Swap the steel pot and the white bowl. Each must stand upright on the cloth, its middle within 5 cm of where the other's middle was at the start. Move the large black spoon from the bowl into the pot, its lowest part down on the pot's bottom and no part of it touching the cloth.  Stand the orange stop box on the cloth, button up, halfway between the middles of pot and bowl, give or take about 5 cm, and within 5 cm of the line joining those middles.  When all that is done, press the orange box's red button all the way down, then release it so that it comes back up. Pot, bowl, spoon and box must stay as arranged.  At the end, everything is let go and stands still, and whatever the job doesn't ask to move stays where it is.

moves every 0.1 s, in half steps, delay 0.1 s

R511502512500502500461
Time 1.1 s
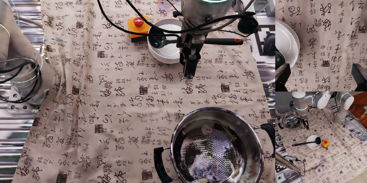C569 R532663338502600501498500600095e423513329

R522504525501502502461
R549510558500504504461
R574514584499510507479
R594518607500512509500
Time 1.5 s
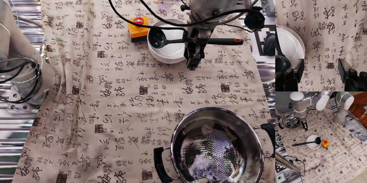C569 R538664344500600500503500600057e430515330

R603520616501512511500
R601524612502512508500
R599530607501510506500
R566532574501506506500
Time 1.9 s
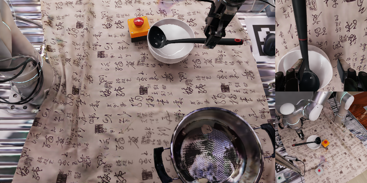C569 R554667364493600501513500599055e450522337

R544534547
R521522519
R507512505
R503504501
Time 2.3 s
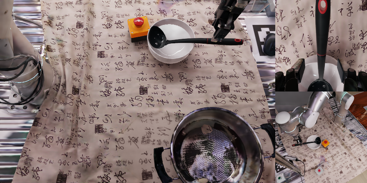C569 R561672372491600501514500599055e460528342

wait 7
R499510503
R500520504
R494546501
R490566498
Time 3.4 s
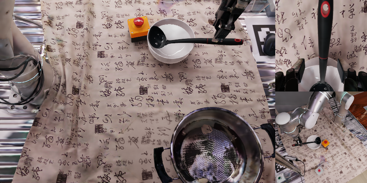C569 R563674373492600502515499599055e462529343

R484562495
R484548495
R491524496498500501460
R494510496500500500460
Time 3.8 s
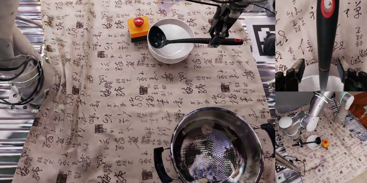C569 R562683373492600502515500599055e465531344

R496504497500498500460
R496500497500498500466
R498500496500500500478
R498500496500500500478
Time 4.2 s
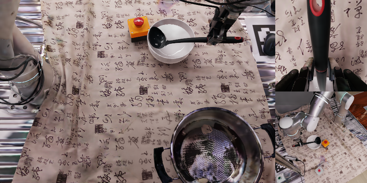C569 R561684373492600502515500599023e465531344

R499500498500500500478
R501490497
R502482499
R508456498
R517434503
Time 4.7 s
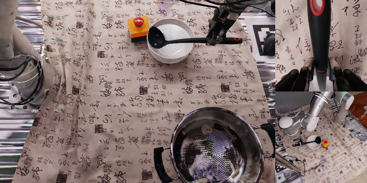C569 R560683371490600501515500599023e464531344

R527418504
R528416506
R521434507
R519452506
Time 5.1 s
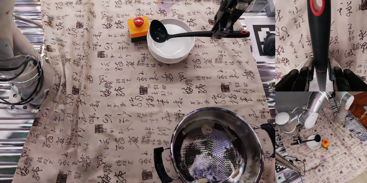C569 R562671371490600501515501599023e461529342

R510474506
R507486505
R504492504
R504492504
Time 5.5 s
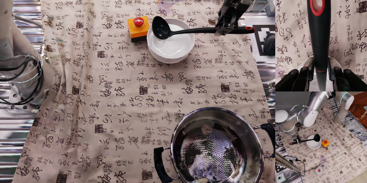C569 R564667371491600501515500599023e460528342

R504492504
R504494504
R504494503
R501496502
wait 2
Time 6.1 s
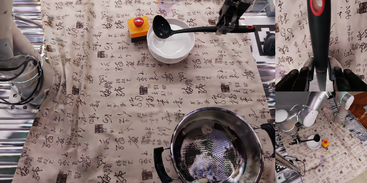C569 R564667372492600502515500599023e460528342

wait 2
R498498487500498500490
R499496476
R499490440499494498490
R498486411498490496490
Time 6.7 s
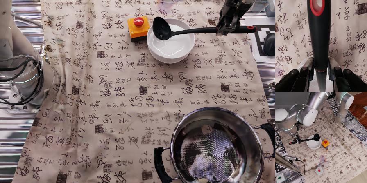C569 R564666369492600502512499599023e459527341

R503478377497488495490
R508474360497484495490
R516472353498482492490
R520472353500480491490
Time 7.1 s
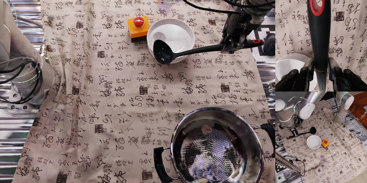C569 R565662348495600500498499600023e455524334

R525474355500478491490
R533474356500478491490
R543476359500480491490
R553476361502482490490
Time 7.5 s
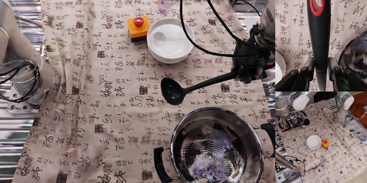C569 R570657322501600501478500598023e453523327

R559488365503482492490
R563498363501484493490
R561518382502490495490
R556532402503494496490
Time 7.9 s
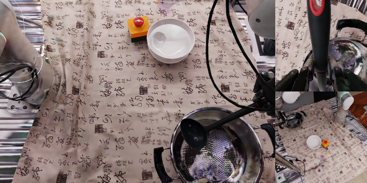C569 R582653298507600503463500593023e457527320

R528568439
R503594467500500500490
R478622487
R462638490501500506490
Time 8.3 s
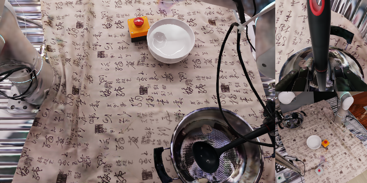C569 R588663287511599503461501592023e465533316

R461622493502500508490
R467598492501500506490
R481562494
R485544496
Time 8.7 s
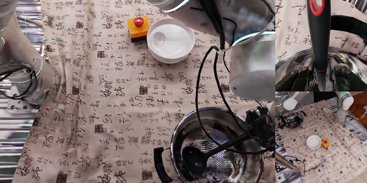C569 R584681287509599504460500592023e469537314

R489528496499500503533
R492518497499500503533
R494512496499500503533
R496510497499500503522
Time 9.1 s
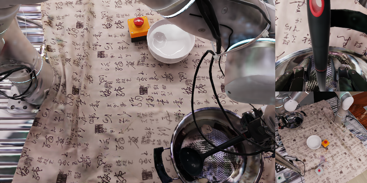C569 R583684286509600504460500592041e470538314

R497510499499500503507
R497508499
R497506499
R497504499
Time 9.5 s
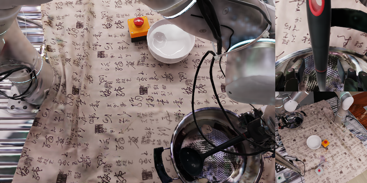C569 R583685286508600504460500592056e471538314

hold
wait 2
R497484499
R497466499
R487436505498500496500
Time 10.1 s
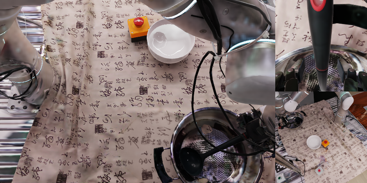C569 R581685286506600504460499592056e470538314

R480412510495500494500
R438424536484496495505
R401448561477492494505
R366480585471490497505
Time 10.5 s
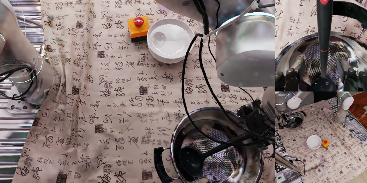C569 R576673288510599496461508592058e460529319

R350498585468490498500
R349510578473490500500
R354516571478490500500
R395518541485494501500
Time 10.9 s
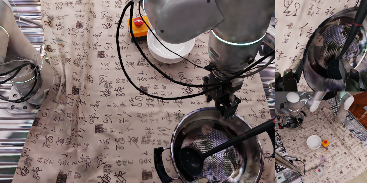C569 R553671304515596476458528586061e441518328

R431524523492496502500
R469512505
R487504500
R499496498
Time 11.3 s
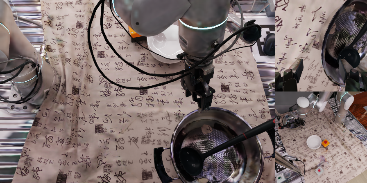C569 R542675308514595471456532584061e434516330

R502494499
R503494501
R503494501
R501496502
hold
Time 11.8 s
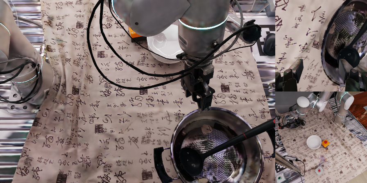C569 R542675308515595471456533584061e434515330

hold
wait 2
R501508497
R502516495
R504542485
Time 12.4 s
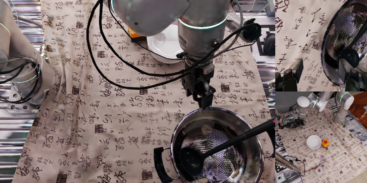C569 R543674308516594471456533584061e434516330

R501566475
R495580469
R494584465
R492566471
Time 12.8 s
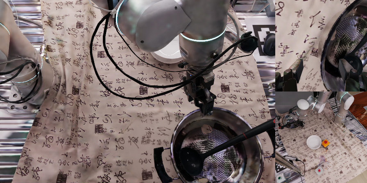C569 R546684306517594472456533583061e442518330

R490548476
R493526486499500503460
R494514492501500502460
R495508494501500502460
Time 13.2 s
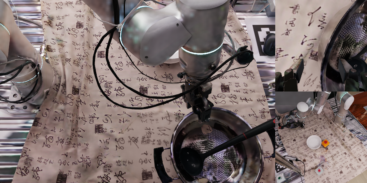C569 R545690303516594471455533583050e449521331

R495508494500502500460
R495508498500500500478
R492508497499500503483
R493508499499500503487
